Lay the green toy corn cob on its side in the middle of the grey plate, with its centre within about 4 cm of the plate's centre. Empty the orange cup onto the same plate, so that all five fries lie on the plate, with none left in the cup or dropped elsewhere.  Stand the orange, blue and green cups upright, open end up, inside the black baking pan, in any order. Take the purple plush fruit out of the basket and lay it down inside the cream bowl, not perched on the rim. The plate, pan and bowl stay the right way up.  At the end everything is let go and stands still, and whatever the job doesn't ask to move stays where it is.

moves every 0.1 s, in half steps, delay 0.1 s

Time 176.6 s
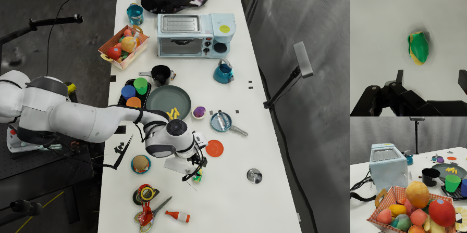C563 R520773327523597491411525538078e395667339

R519518479504494501500
R519518481504494501500
R520516483504494501500
R520516483504494501500
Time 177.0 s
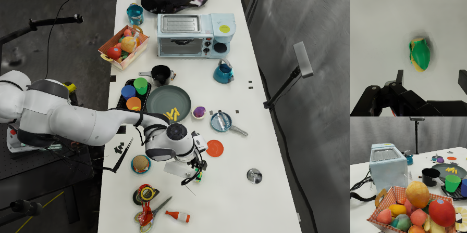C563 R520775324523597491410525537078e395669337

R519516486504494501500
R518514490504496499500
R519512494504496499500
R518508498504496499500
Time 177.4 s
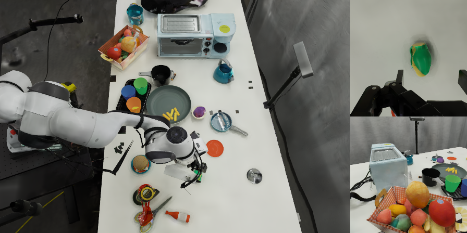C563 R520776322523597492410524537078e395670337

R521508500504494499500
R521506500504494499500
R521506500504494499500
R519506500
R515504500
